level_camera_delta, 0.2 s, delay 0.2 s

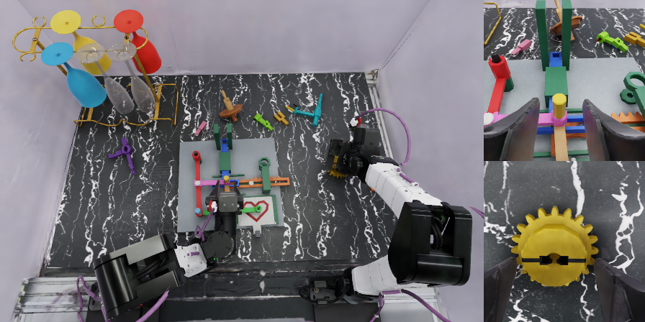R 342 812 305, 10 87 49, 98 -1 -19, 77. L -34 722 215, -1 -4 100, 100 -2 1, 44. Camera 839, 1 93 37, 100 -1 0

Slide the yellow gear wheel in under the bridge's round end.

R501496507501500501501 L500500500500500500501
